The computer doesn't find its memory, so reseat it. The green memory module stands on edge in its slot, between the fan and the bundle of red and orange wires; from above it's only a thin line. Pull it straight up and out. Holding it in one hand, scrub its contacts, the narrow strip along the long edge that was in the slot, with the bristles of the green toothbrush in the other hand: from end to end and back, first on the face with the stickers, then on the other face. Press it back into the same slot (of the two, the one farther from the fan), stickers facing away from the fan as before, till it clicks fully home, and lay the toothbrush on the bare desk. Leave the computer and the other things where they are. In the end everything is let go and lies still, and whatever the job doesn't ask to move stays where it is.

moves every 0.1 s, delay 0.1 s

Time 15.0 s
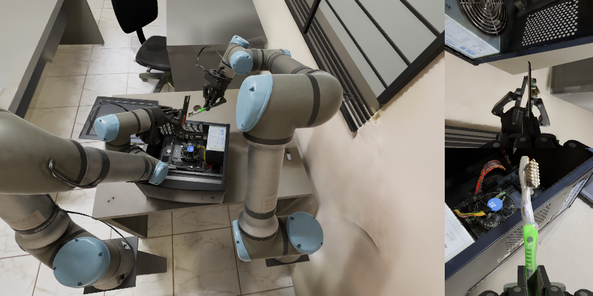C560 R494695412457582463429495570014 L472672390562548562423525558002

R520488489 L500501501462471462498
R521488489 L499500500462471462498
R521489489 L500499500462471462498
R521489489 L499500500462470462498
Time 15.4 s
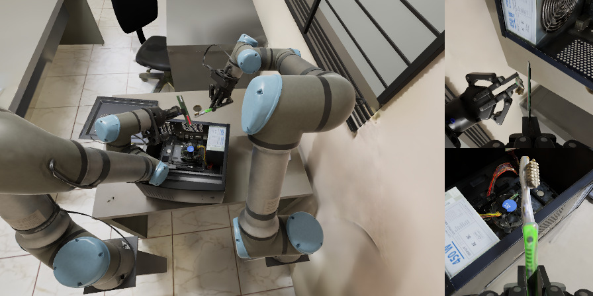C560 R501690408457582463429495570013 L472672390563548561436577505002

R521489489 L500500501462470462498
R517491490 L499500501465473465498
R514493492 L500499501469476469498
R504494493 L500499501478482478498
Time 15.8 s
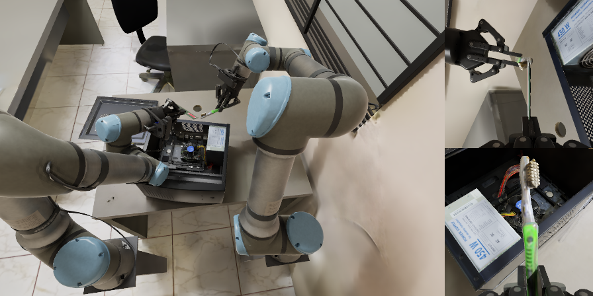C560 R507687405457582463429495570013 L471672390563548561483585450002

R498493493 L500499501485487485498
R491493491 L499500500493494493498
R489492489 L499500500497498497498
R489493489
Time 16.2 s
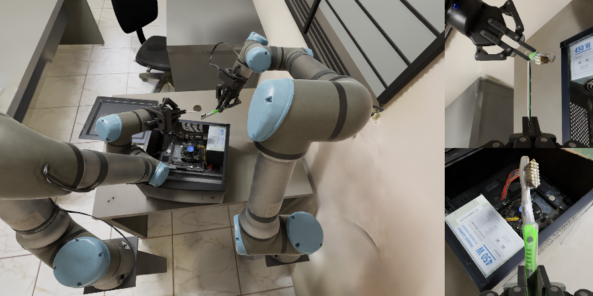C560 R507684402457582463429495570013 L472672390562548562506575435002

R490493491
R494496495
R497498498
hold
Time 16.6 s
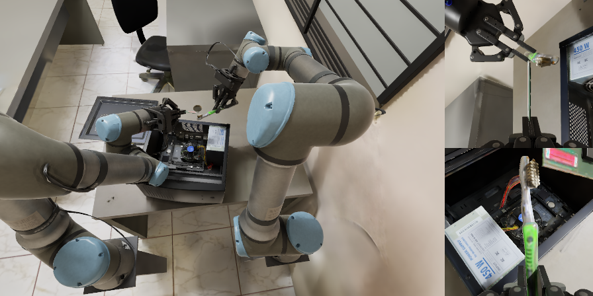C560 R504682399457582463429495570013 L471672390562548561506575434002

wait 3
R500496504
R499492509
R499492509500500501490
R499496505499500502490
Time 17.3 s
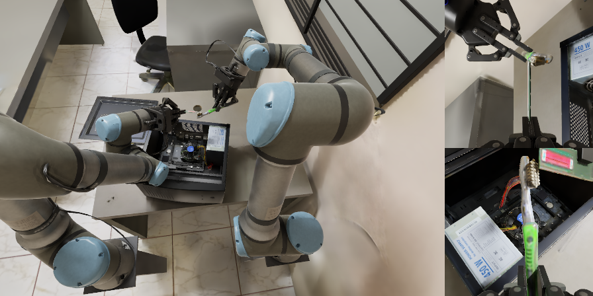C560 R504680401457582463429495570013 L471672390562548562506575435002

R497501503499500503490
R496503505
R489507508499500502490
R484510511
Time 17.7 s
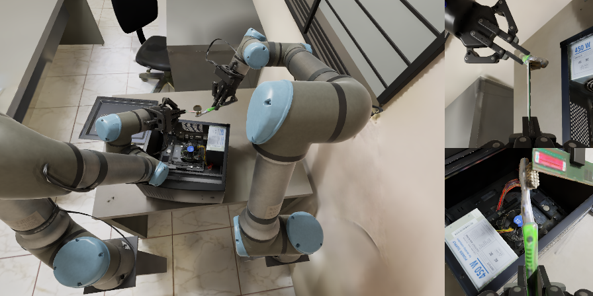C560 R502680402455581462429493570014 L471672390562548562506575435002

R477514514499500502490
R474516516
R471517517499501502490
R469518518
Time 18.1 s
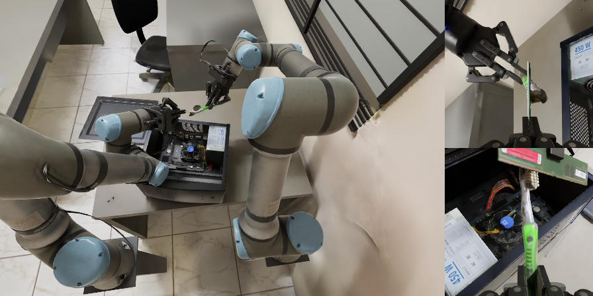C560 R494685407453579461429493570013 L471672390562548562506575435002

R470518518499500502490
R470518517
R475516515499500502490
R478514513
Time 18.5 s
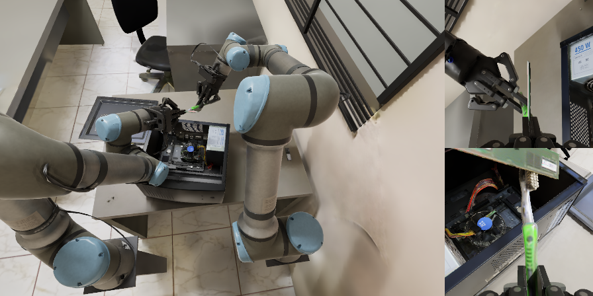C560 R484691413451578460430492571013 L471672390562548562506575435002

R485510510
R489507507499500501490
R498502502
R503499499499500502490
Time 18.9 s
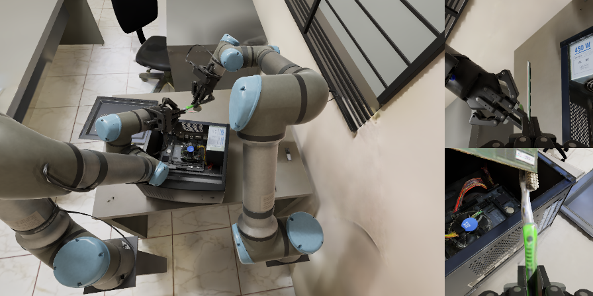C560 R478694416450577460430492571013 L471672390562548562506575435002

R512494494
R517490491499500502490
R523486487
R527485486499500502490
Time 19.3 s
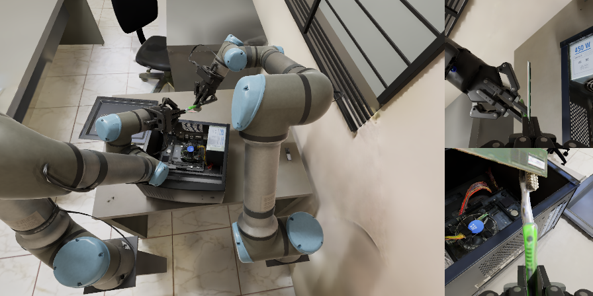C560 R482692413449575459430491571013 L471672390562548562506575435002

R530483484
R532482484499500502490
R531482484
R530483485500500502490
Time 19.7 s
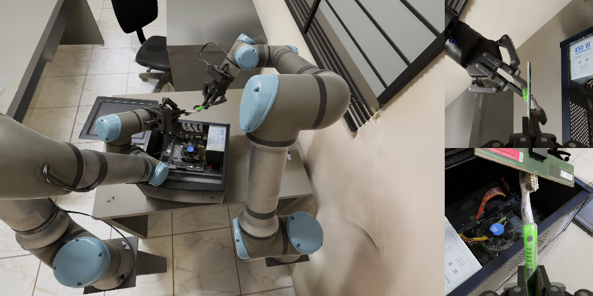C560 R492686407447574458430491571014 L471672390562548562506575435002

R526485486
R523487488500500502490
R516491492499500502490
R511494495
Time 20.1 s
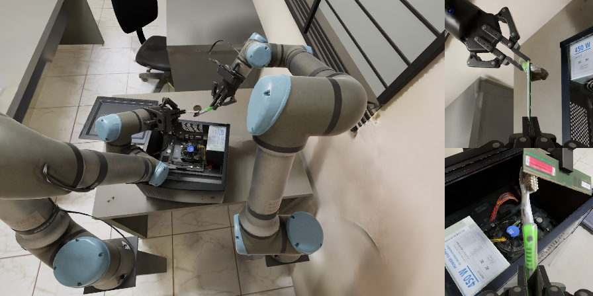C560 R501681402446572458431489571014 L471672390562548562506575435002

R505497498
R503498499
hold
hold
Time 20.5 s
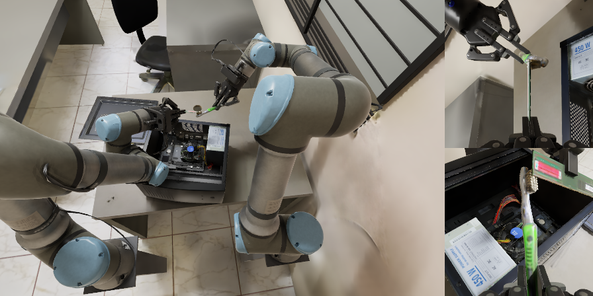C560 R503680402445571457431489571014 L471672390562548562506575435002

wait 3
R503505502
R507510503
R513516506500501500490 L501500498501503501498
R517519507499502499490 L501500497503507503498
R519517508500506495490 L501501494506515507498
R519513508500510492490 L500501493508520509498
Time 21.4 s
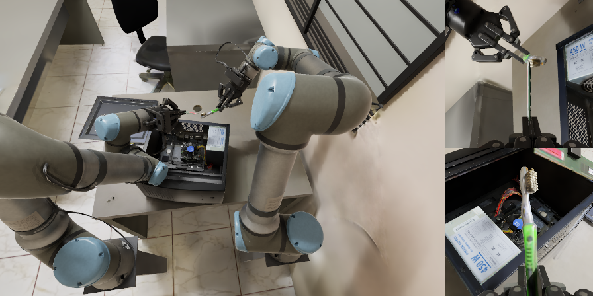C560 R508684404445572458432490572014 L472672389565549559500577436002

R524510509501516488490 L501503489511529513498
R528508512502518486490 L501503486513534515498
R533509513502521483490 L501503484516540518498
R535510514502522482490 L501502483517541518498
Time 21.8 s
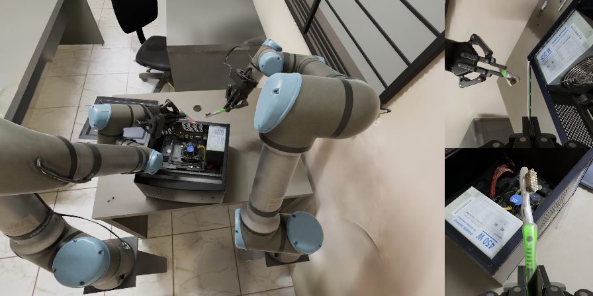C560 R517688407449581469446498584014 L472674385574554540466582453002

R536511514502524482490 L501503483517543519498
R536511514502523482490 L501503482517543519498
R536510514502523482490 L500502482517543520498
R537510514502523482490 L500503482517543519498
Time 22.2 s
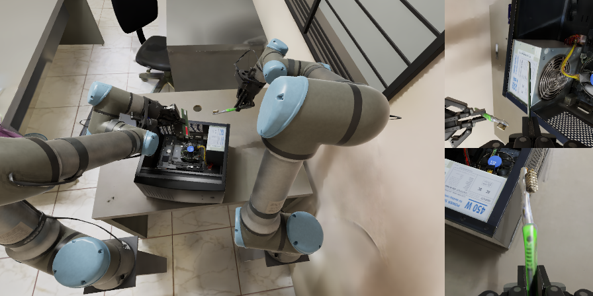C560 R530692412462591484472505596014 L472676378574566511433574498002

R536510513503523482490 L501503483517543520498
R536511513503523482490 L500504483517544519498
R532513512502523482490 L500503484517544519498
R529515511502523483490 L500504484517544519498
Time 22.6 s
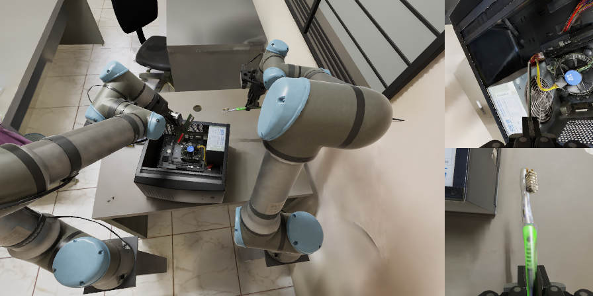C560 R543696417482598496502505600013 L472678371555583490431552550002

R523520508501519485490 L500504486517543519498
R520522506501516488490 L500505487517543520498
R515532505500508493490 L499506489517543519498
R513540505500504497490 L500507490517543519498
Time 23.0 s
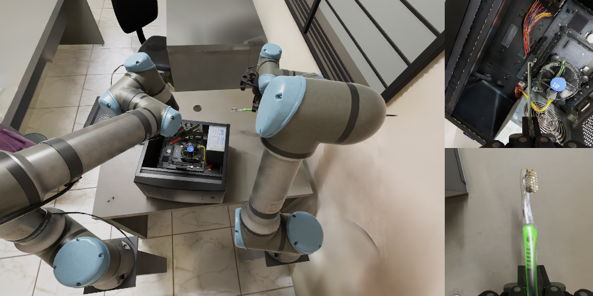C560 R552702420499600500526500597013 L472680366526595486461524589002

R508551503 L499507492515538517498
R504554501 L499507493513534516498
R500553499 L499525491508521509498
R500548499 L501544487504511504498
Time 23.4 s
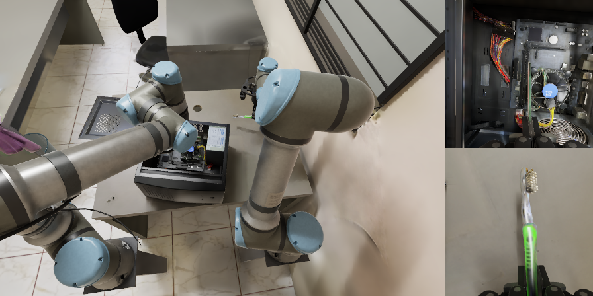C560 R555719421500600500528500596013 L472683362502600498503502600002

R500536500 L501566490
R500526500 L501572496
R500513500 L499575501
R500507499 L499573500
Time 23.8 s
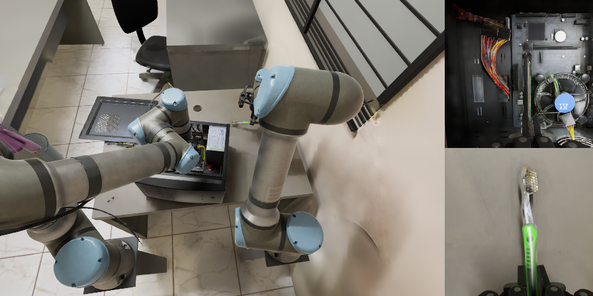C560 R555731421500600500528500596013 L472705360500600500509500600002

R500502499 L499557500
R500502499 L499543500
L500520501
L499509501
